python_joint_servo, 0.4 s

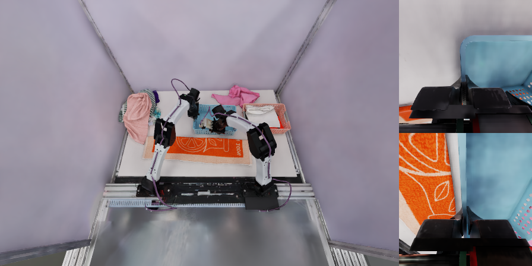R joints 30 117 86 -42 -12 -56, 370 -83 42, 13 32 -94, 99 -7 11, 3. L joints -24 146 134 -58 0 -21, 492 71 47, 31 -15 -94, -7 -99 13, 4. Camera -143 14 986, 48 3 -88, 0 -100 -3
right.servo_j([0.520, 2.046, 1.494, -0.733, -0.208, -0.970])
right.gripper.move(0.003)
left.servo_j([-0.425, 2.540, 2.341, -1.012, -0.002, -0.370])
left.gripper.move(0.004)

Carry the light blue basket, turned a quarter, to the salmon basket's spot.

right.servo_j([0.521, 2.006, 1.557, -0.829, -0.200, -0.972])
right.gripper.move(0.000)
left.servo_j([-0.431, 2.527, 2.450, -1.130, -0.010, -0.383])
left.gripper.move(0.000)
